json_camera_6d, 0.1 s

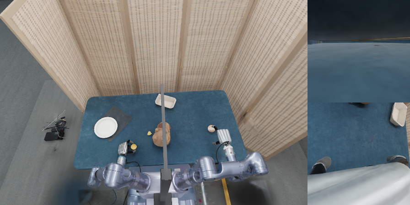R 431 233 1263, -47 9 88, 2 -99 12, 102, tips -9 66 143, -14 158 146, -23 84 86, -35 87 69, -52 89 61. L -168 368 1454, 90 -15 41, -37 -77 52, 57, tips 30 91 124, 48 138 139, 41 86 80, 48 89 59, 62 90 47. Camera 1427, -3 -56 -83
{"right": {"position": [0.431, 0.233, 1.263], "rotation": [-0.880, -0.072, -0.469, 0.020, -0.993, 0.116], "gripper": 0.102, "thumb": [-0.009, 0.066, 0.143], "index": [-0.014, 0.158, 0.146], "middle": [-0.023, 0.084, 0.086], "ring": [-0.035, 0.087, 0.069], "little": [-0.052, 0.089, 0.061]}, "left": {"position": [-0.168, 0.368, 1.454], "rotation": [-0.236, 0.622, 0.747, -0.370, -0.768, 0.523], "gripper": 0.057, "thumb": [0.030, 0.091, 0.124], "index": [0.048, 0.138, 0.139], "middle": [0.041, 0.086, 0.080], "ring": [0.048, 0.089, 0.059], "little": [0.062, 0.090, 0.047]}}

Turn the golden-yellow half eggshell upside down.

{"right": {"position": [0.431, 0.233, 1.263], "rotation": [-0.880, -0.072, -0.469, 0.020, -0.993, 0.116], "gripper": 0.102, "thumb": [-0.009, 0.066, 0.143], "index": [-0.014, 0.158, 0.146], "middle": [-0.023, 0.084, 0.086], "ring": [-0.035, 0.087, 0.069], "little": [-0.052, 0.089, 0.061]}, "left": {"position": [-0.166, 0.369, 1.454], "rotation": [-0.235, 0.622, 0.747, -0.363, -0.769, 0.526], "gripper": 0.064, "thumb": [0.030, 0.091, 0.124], "index": [0.048, 0.138, 0.139], "middle": [0.041, 0.086, 0.080], "ring": [0.048, 0.089, 0.059], "little": [0.062, 0.090, 0.047]}}
